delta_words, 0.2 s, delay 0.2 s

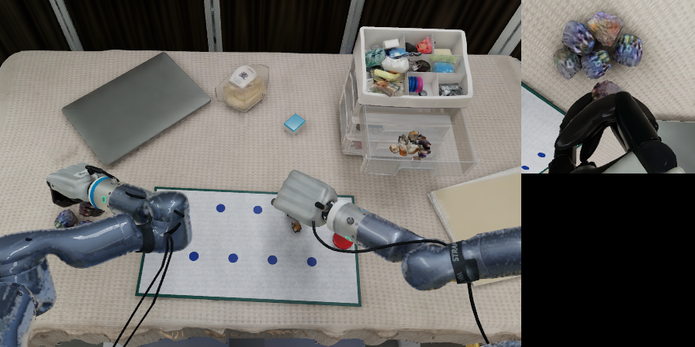R 89 801 358, 0 100 0, -88 0 48, 33, tips -17 95 115, -31 126 135, -30 80 81, -46 82 72, -61 84 62. L -337 812 377, 4 100 3, -69 0 72, 37, tips 22 96 114, 42 131 132, 35 83 74, 52 79 71, 66 78 58. Camera 871, 1 87 49, 100 -1 0

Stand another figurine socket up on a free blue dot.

R right 0 tipaway 0 open 6t500500499i500499500 L left 2 up 7 tipaway 0 close 37t500499501i500500500
